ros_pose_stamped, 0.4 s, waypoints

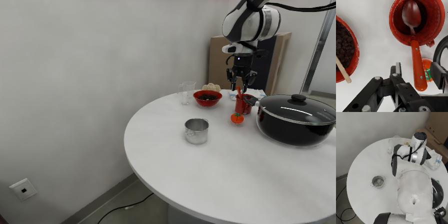R 700 -172 134, 0 0 -100, -96 -27 0, 43. Camera 161 398 412, 83 -32 -46, -39 -92 -6
pose: {position: {x: 0.6999, y: -0.1721, z: 0.1341}, orientation: {x: 0.796, y: -0.605, z: -0.003, w: 0.000}}
gripper: {position: 0.0433}

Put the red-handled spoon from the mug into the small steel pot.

pose: {position: {x: 0.6959, y: -0.1700, z: 0.1335}, orientation: {x: 0.793, y: -0.609, z: -0.001, w: -0.001}}
gripper: {position: 0.0039}
